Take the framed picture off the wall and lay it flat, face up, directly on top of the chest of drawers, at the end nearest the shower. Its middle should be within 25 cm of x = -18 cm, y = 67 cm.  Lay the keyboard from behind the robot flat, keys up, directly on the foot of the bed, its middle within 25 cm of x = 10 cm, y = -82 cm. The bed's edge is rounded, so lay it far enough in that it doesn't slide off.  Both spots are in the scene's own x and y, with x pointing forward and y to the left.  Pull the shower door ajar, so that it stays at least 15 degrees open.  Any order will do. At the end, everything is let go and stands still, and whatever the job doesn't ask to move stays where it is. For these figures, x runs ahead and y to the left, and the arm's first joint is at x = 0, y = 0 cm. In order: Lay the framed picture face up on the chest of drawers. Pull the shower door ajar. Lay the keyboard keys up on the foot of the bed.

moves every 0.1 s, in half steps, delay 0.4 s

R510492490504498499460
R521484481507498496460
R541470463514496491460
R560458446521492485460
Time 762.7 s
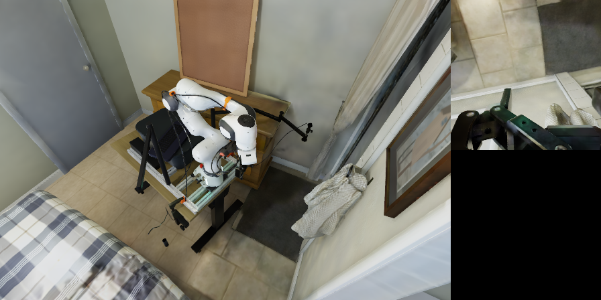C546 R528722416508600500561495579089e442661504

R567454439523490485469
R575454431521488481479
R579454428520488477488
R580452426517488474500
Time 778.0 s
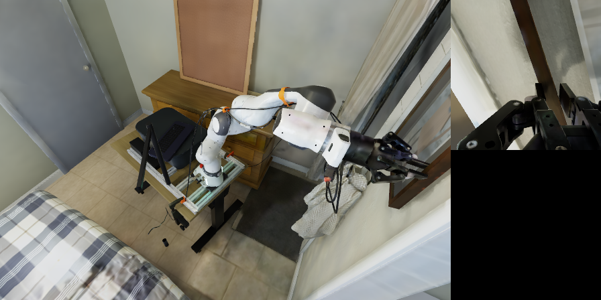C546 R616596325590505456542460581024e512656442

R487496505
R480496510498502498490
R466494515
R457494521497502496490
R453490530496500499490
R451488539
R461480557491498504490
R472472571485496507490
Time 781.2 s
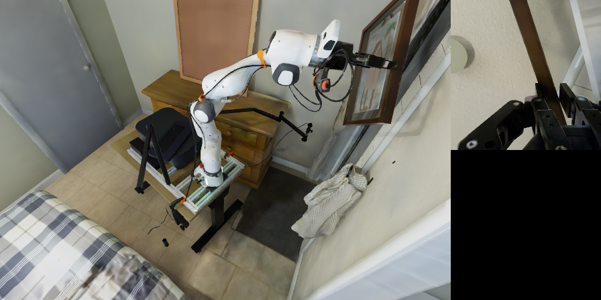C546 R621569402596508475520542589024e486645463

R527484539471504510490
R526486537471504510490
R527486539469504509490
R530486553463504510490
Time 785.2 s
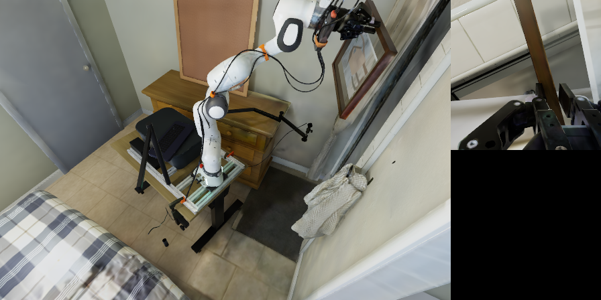C546 R633563455596512474500591542023e492645470

R498506502
R496504501
R496502501
R496500501
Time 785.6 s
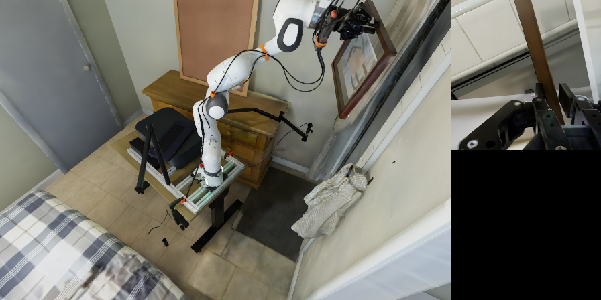C546 R633563456596512475500591542023e492645470

R496498501
hold
hold
hold
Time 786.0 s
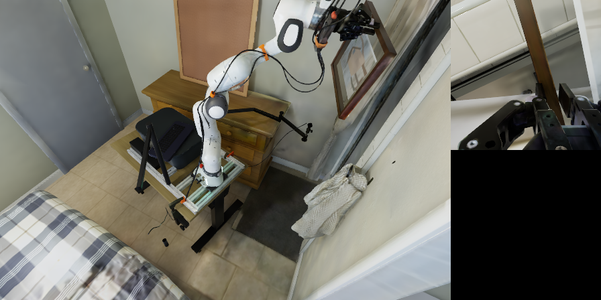C546 R633564456596513475499591542023e492645470

hold
hold
hold
hold
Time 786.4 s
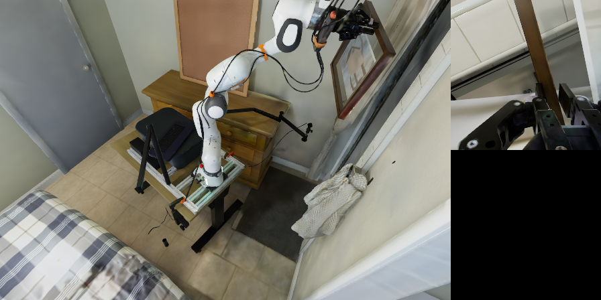C546 R633564456596513475499591542023e491645470

R502500512496500499490
R505502522492500500490
R508506549482502504490
R509510572475504505490
R508510566477504505490
R507516570477506507490
R506518566477508509490
R504520569475510509490
R504522575475512509480
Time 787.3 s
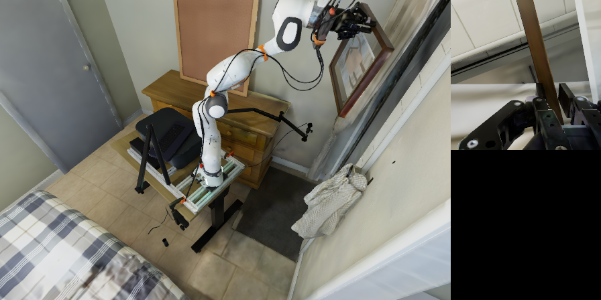C546 R634565466596512475497595532022e491645471

R502524575475516507481
R500522569477518507482
R497524564478520505483
R494526560480522504483
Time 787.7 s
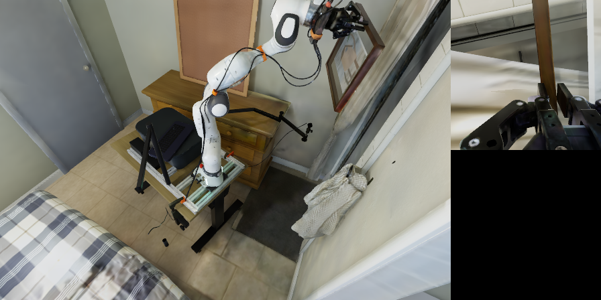C546 R634568477595513473492598520018e491645473

R492524557482522504490
R487526556486524503490
R483526557488524501490
R483524553490526500490
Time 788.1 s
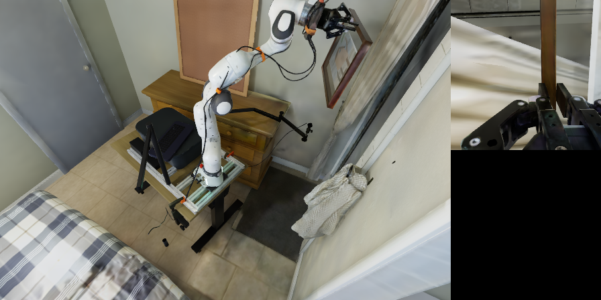C546 R634574493593514466487599505017e492645477

R480522551491526498490
R478522550495526495490
R478518543497524495490
R477518544499524494490
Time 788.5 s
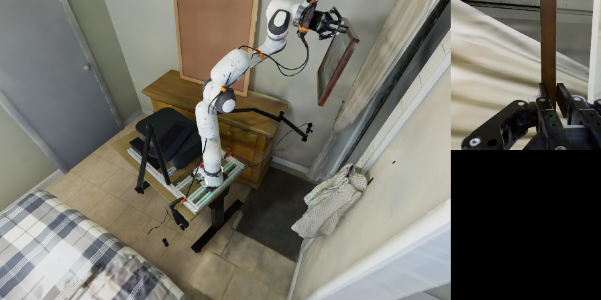C546 R631581507590515459483599498017e494646480

R477518544500524492490
R477516544502522491490
R477516546504520489490
R475516546506520489490
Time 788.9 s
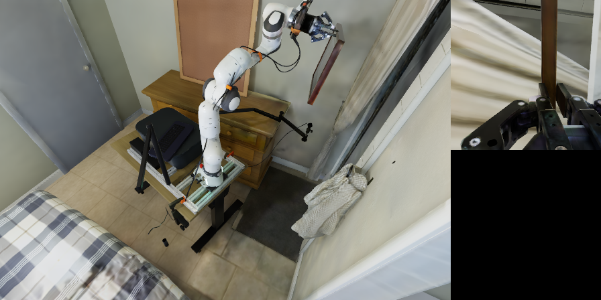C546 R628589519586515452481598497016e497647484

R475516546506520489490
R473516549506518489490
R473516549508516488490
R473516549507516486490
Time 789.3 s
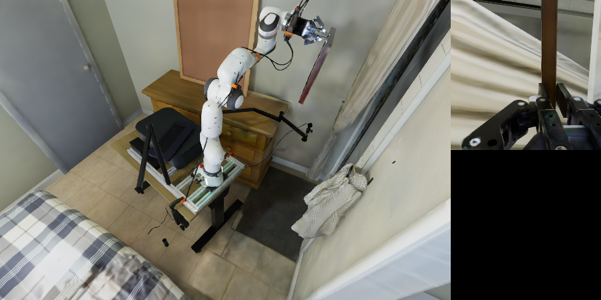C546 R624597530584515447481598498016e500648488

R473516549507516486490
R471518549507514486490
R471518549509514486490
R479502525507514486490
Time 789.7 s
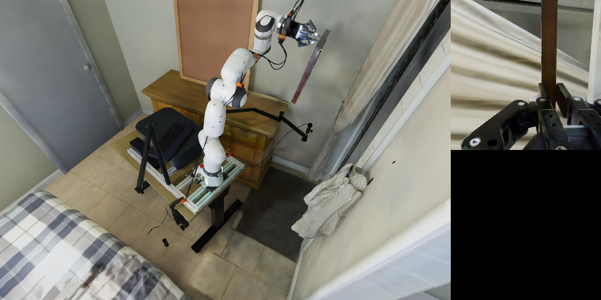C546 R620605542582516445482598502016e503650493

R477502525507512486490
R475504528507512486490
R471508535507512484490
R474498522505512485490
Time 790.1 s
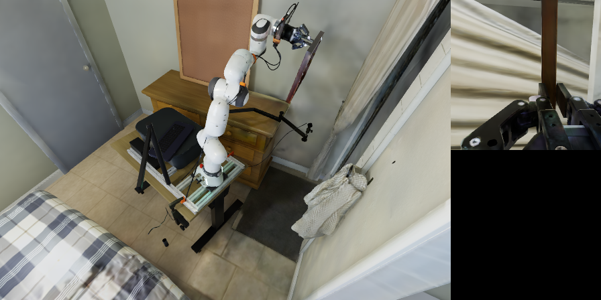C546 R617613554582516445484599505016e505653499

R473502528505512485490
R472506530507512484490
R469510535509510484490
R464516542509510484490
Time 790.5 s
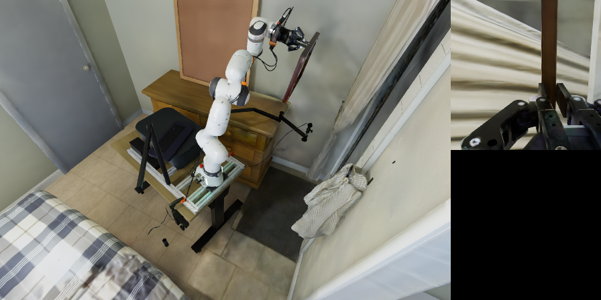C546 R614619562582516446486599508016e507655503

R462518545509510484490
R460516545507510484490
R460516543507508484490
R460516541509508484490
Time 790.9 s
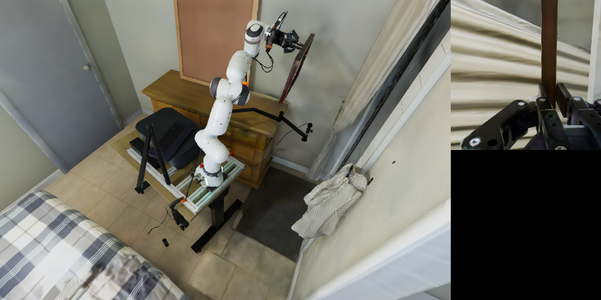C546 R611626572583516447488599510016e507657507

R461516539509508484490
R471498516507510484490
R469498517507510484490
R467500519507510484490
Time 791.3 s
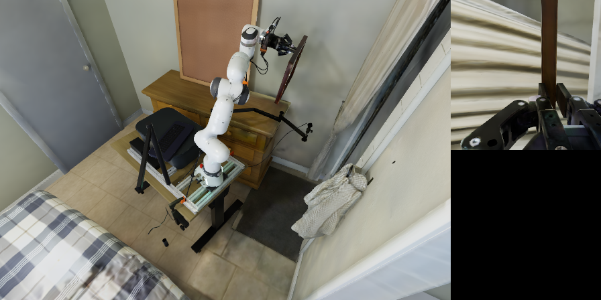C546 R605635583585517449488598513016e507660513

R463506526506510482490
R468496515505510485490
R465500518505510485490
R463502518505510485490
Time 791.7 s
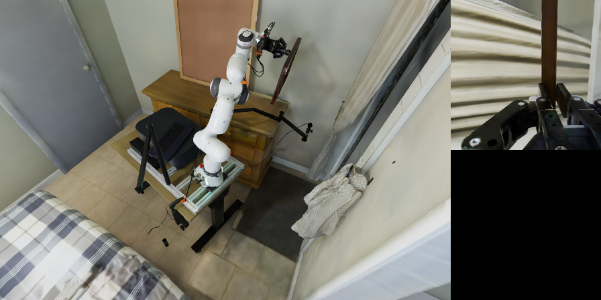C546 R601641591586517452489598515016e507662516

R460506523506510482490
R468494511505510483490
R466498511505510483490
R464500512505510485490e498524527
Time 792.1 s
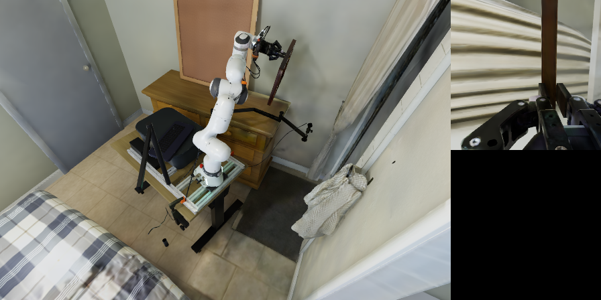C546 R596649599587518454489598517016e506665520

R459506517505510485490e494528532
R452514522505508485490
R449522527505506487490
R446522526505506487490
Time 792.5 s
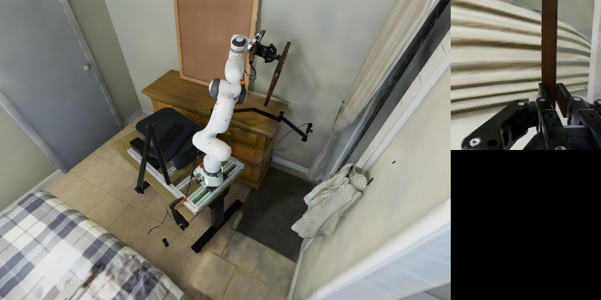C546 R591656607588518456489598517016e505668524

R445520522503508487490
R444518518503508487490
R446518515503508487490
R446520514502508489490
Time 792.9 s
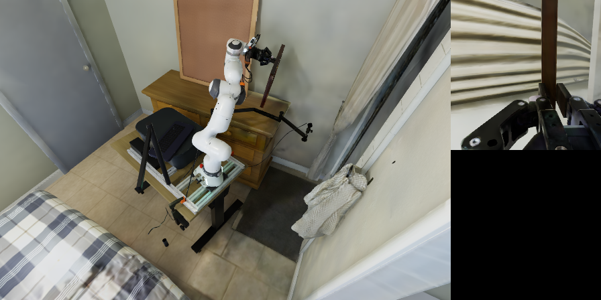C546 R584666615590518459488598518016e504672528

R445520512502508489490
R445520510502508489490
R442522508500508490490
R442524504498508492490
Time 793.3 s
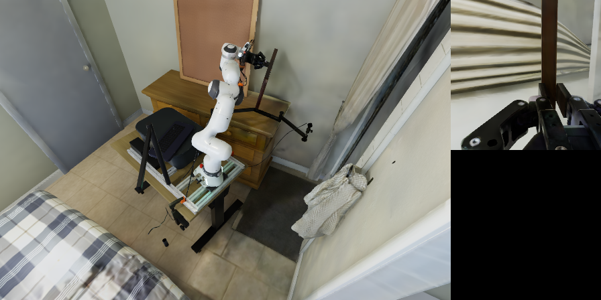C546 R576677623591519462486598516016e501675532

R441524502498508492490
R459504490500510490490
R458504486498512492490
R458508484498512492490
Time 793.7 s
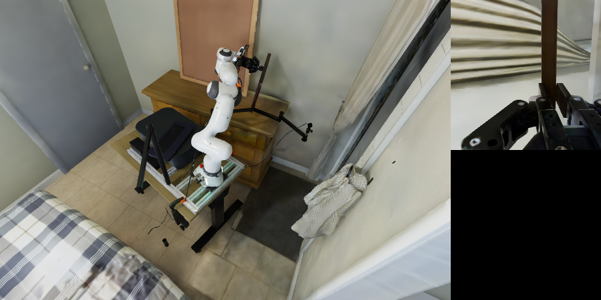C546 R567687629591520465484598514016e499679536

R450518486497512495490
R459506482499512494490
R461516480497512496490
R466522476498512498490
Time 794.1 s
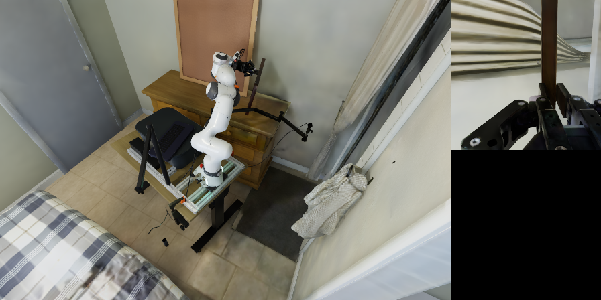C546 R561696633592521466482598510016e497682538

R476510472499514496490
R491514465502514498490
R504518462504514501490
R525518452508514507490
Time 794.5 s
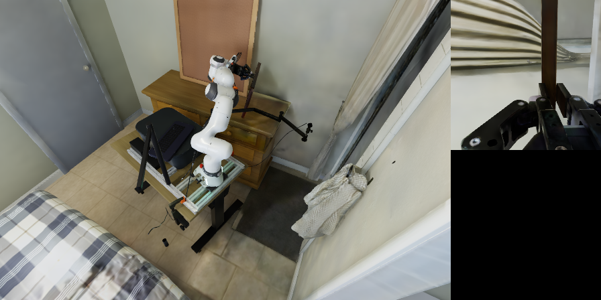C546 R555705635592523467478597507016e496685541

R544514448508514511490
R565514441510510516490e550450455
R577520437511508522490e559440443
R557516443509506514490
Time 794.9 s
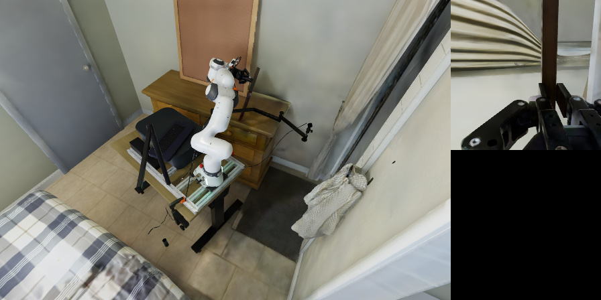C546 R554714634589529465473596509016e497686541

R557524441509506514490
R556528437510508516490
R547526441509508514490
R552536436510508518490
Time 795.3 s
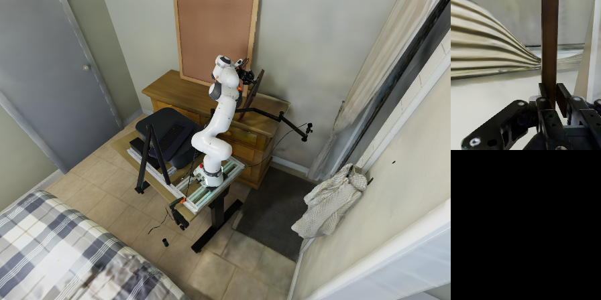C546 R564717630583543466459590515016e504683537

R553542434510508520490
R548540437510508520490
R550548434511508522490
R550554436511508524490
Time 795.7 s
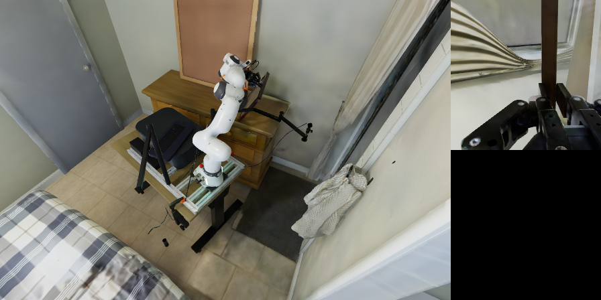C546 R574721627577555469449584519016e511679531

R544552440509508523490
R545556441509506525490
R543558444510506527490
R540556447507504525490
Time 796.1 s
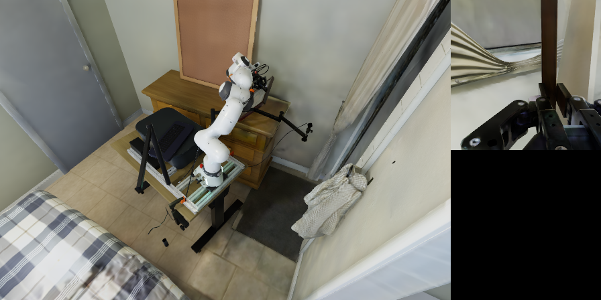C546 R584728622568568473437573526017e519676524

R540560449508504527490
R541566453508502529490e538498455
R536562458508502529490e535504462
R536568460509502531490
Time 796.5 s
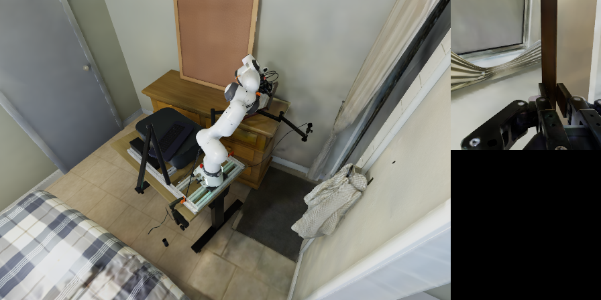C546 R592738617556580478427560532017e527676517

R534572460509502531490
R529568465508502529490
R527572466509502531490
R526578468509502533490
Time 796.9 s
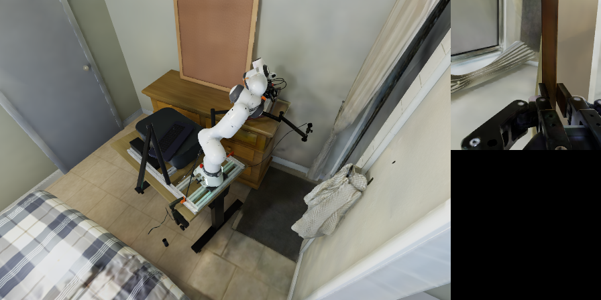C546 R599748614542589484418545536017e533678511

R520566471506502527490
R517566476506500529490
R514560479506500527490
R510552481503500526490
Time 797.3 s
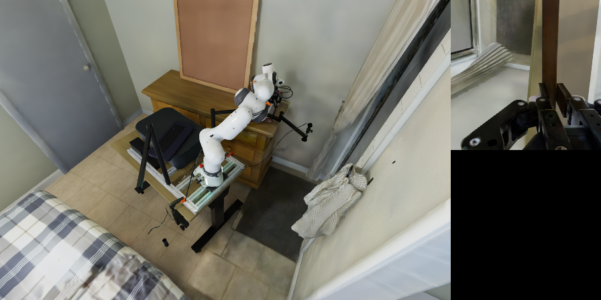C546 R604759610528596490413529539017e539682507

R506546482503500522490
R505538485502500520490
R503530485501500516490
R501524485499500515490
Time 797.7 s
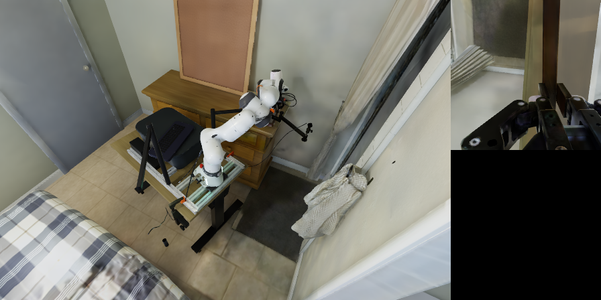C546 R607770609515599496410515540016e545687505

R501520485499500513490
R501516485499500513490
R499516486499500513490
R499514486498500511490
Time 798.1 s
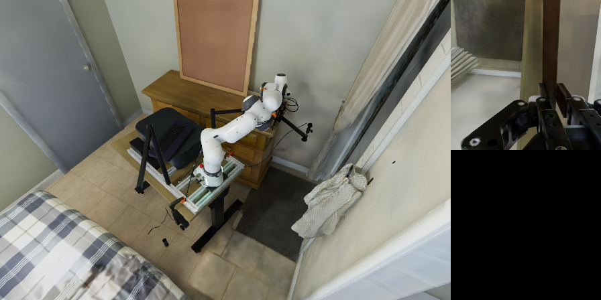C546 R608776608508600499409507540016e548692504

R499510486498500511490e502508502
R499508486498500509490
R499504486497500507490
R497500486495500505490
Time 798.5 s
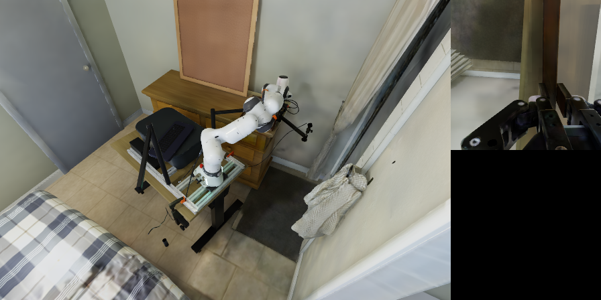C546 R608779608504600501408503540016e549694504

R497498486495500503490
R497498486495500503490
R497498486495500503490
R497498486495500503490
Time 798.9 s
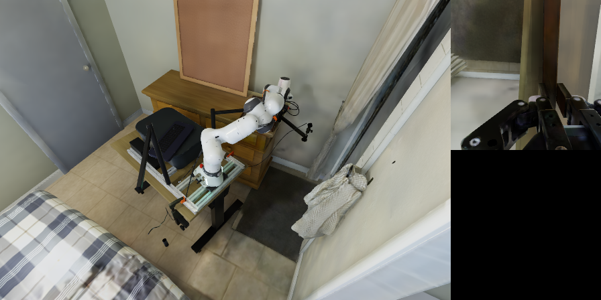C546 R608780608501600502408500540016e549695503

R497498486
R498498488
R498498488
R498498490
R498500492
R499500494
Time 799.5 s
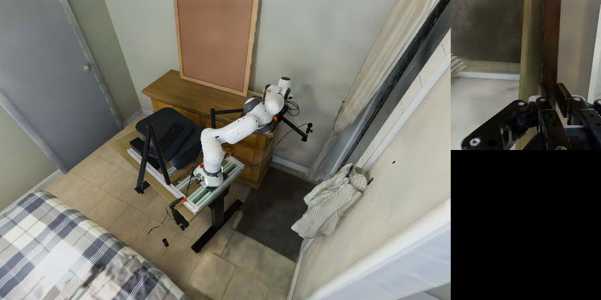C546 R608780608500600502408499540016e549695504

R499502494
R499502496
hold
hold
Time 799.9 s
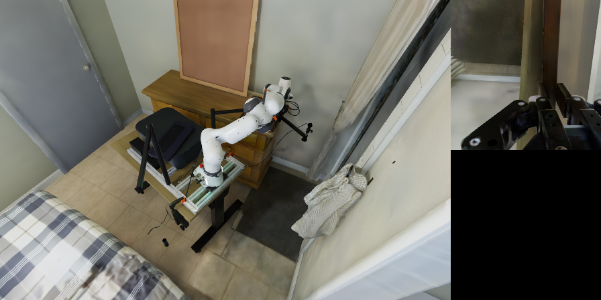C546 R608779607499600501408499540016e549695504

hold
R500502498500500500521
R500502498500500500521
R500502500500500500521
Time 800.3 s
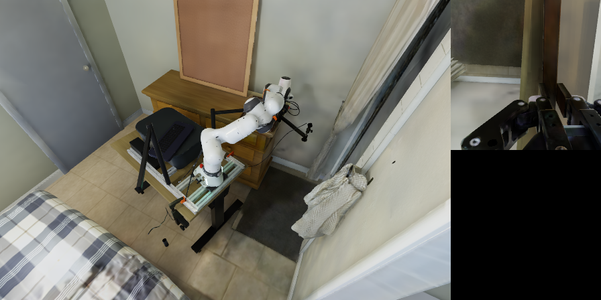C546 R608779607499600500408499540016e549695504

R500502500500500500513
R498506502
R496506503
R498506502
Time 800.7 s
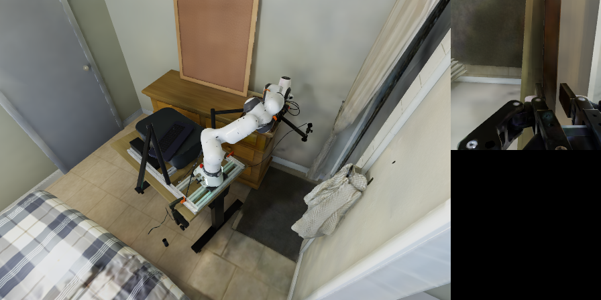C546 R608779606499600500408500540033e549695504

R498506500
R500506500
R500506500
R498504500
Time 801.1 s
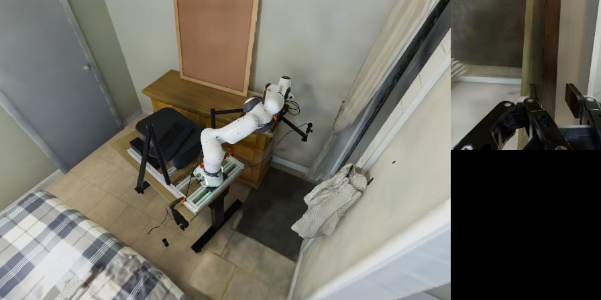C546 R608779606499600499408500540038e549695504

R498504502
R498494502
R498486502
R498462502
R498436502
R498398500
R498368498
R500352492503502504500
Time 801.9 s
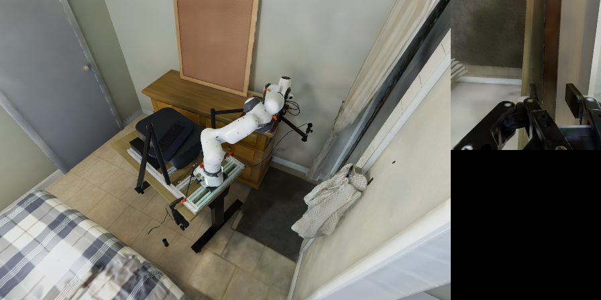C546 R608779606500600499408500540038e549694504

R503346485506502507500
R511356467515508515500
R520366451523512524500
R526372431530516528500e505458427
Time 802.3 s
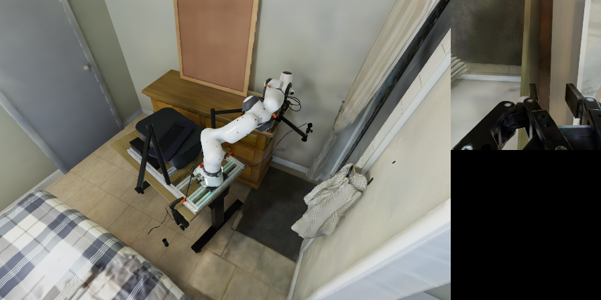C546 R608764607499600500409499541038e547691504

R532374418533520532500e508458412
R529374412535522529500
R520370412536522527500
R512372414536522527500
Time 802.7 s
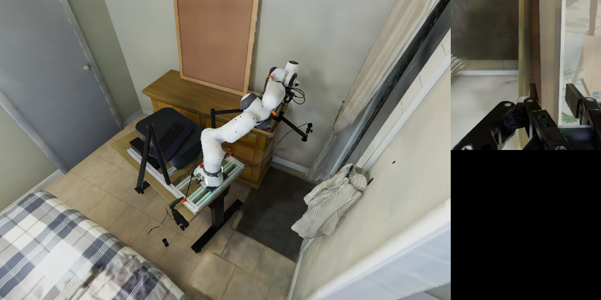C546 R610743603491599510412487546038e545685499

R505376409536522525500
R499382408534522526500
R495386407534522524500
R493392409536524523500
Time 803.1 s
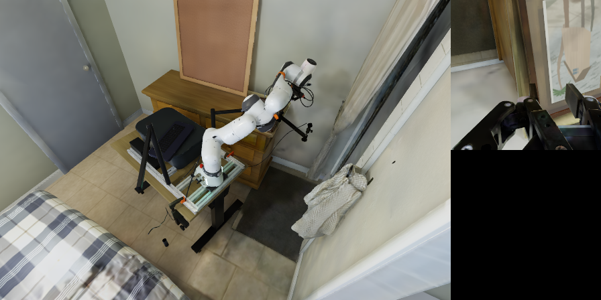C546 R616724591479592532422464552038e546680486

R494394411536526523500
R496398413535528521500e448456390
R496400413535528521500e443458395
R496404413535528521500
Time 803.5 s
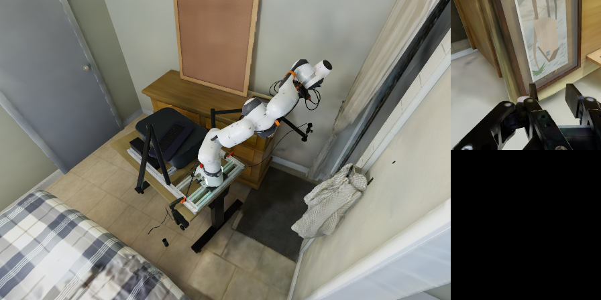C546 R618705578471580552433444550038e545675471

R496406411537528519500
R497410409537528519500
R497414407539528520500
R499420406539526520500
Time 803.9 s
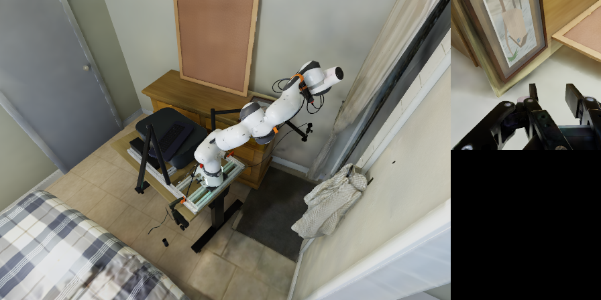C546 R618688564468564570447426543038e540672455

R499422406541526520500
R500426404543526520500e435506403
R501426400547526521500e435514403
R502436402545524517500
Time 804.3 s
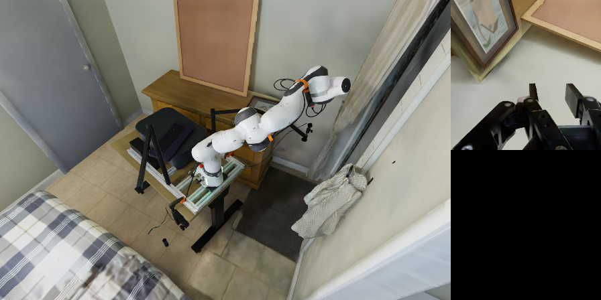C546 R619674550472545585461414533038e532670441

R503446405542522516500
R499458427535518511500
R499462429535516509500
R502464424535518509500
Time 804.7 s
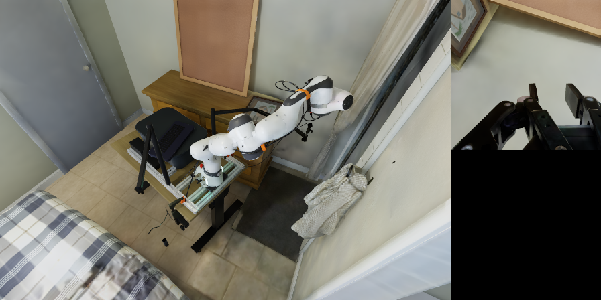C546 R621664535480523595474405518038e525671429

R502466430532516508500
R502470420532518508500
R502474414535518509500
R500476422532518508500
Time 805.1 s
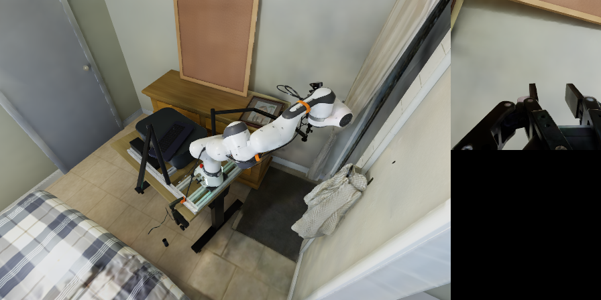C546 R623660523487506599482402504038e519675420

R499482416532518508500
R500486412535518509500
R500488420532516508500
R498494415532518508500e451542451
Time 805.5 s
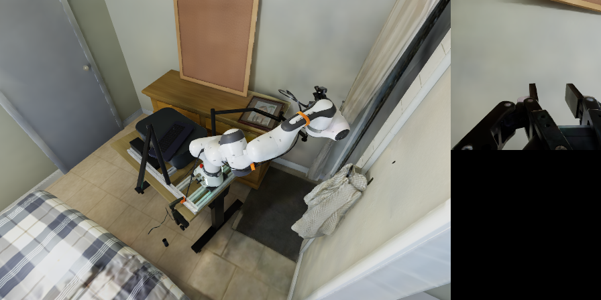C546 R625658511495491599488401491038e514680413

R502498412534520507500e449546453
R501502418530518508500
R503514416530518508500
R504520413531518510500
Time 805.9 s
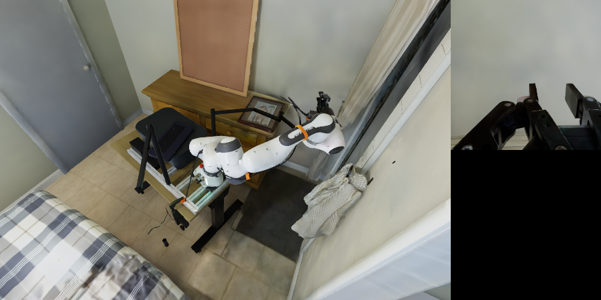C546 R627659500503476597493403477038e509685406

R503518420530518508500
R501524418531518510500
R501530418533518509500
R500528424530518508500
